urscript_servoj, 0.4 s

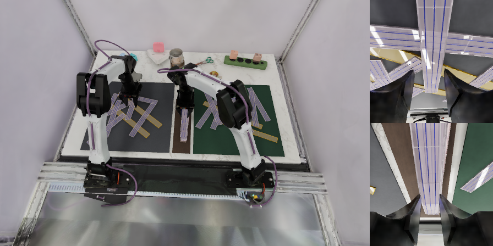R joints 39 128 108 -70 1 44, 303 -24 56, 1 2 -100, -8 -100 -3, 27. L joints -8 130 104 -65 0 2, 391 255 20, -4 1 -100, -16 -99 0, 44. Camera -199 -35 866, 49 1 -87, 1 -100 -1
servoj([0.6727, 2.2266, 1.8882, -1.2177, 0.0110, 0.7687]) # right
rq_move(174) # right
servoj([-0.1314, 2.2715, 1.8144, -1.1428, -0.0068, 0.0367]) # left
rq_move(122) # left

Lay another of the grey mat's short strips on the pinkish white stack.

servoj([0.6742, 2.2570, 1.8679, -1.2093, 0.0201, 0.7804]) # right
rq_move(193) # right
servoj([-0.1412, 2.2683, 1.8110, -1.1301, -0.0097, 0.0269]) # left
rq_move(119) # left
